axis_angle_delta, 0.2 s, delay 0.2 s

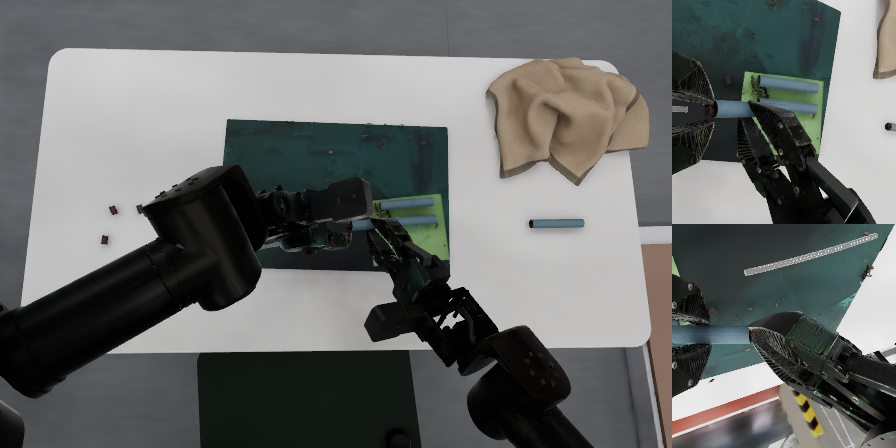R 428 -155 85, 77 37 -52, 63 -29 72, 17. L 427 -100 108, 3 -51 -86, -100 -6 0, 16. Camera 308 -34 850, 17 -7 -98, -10 -99 5

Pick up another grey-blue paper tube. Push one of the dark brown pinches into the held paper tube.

right position: 0.0 0.1 0.0; rotation: 0.69 0.05 0.72 0.2; gripper: 1.1
left position: 0.0 0.5 0.3; rotation: -0.55 -0.42 0.72 0.1; gripper: 2.2
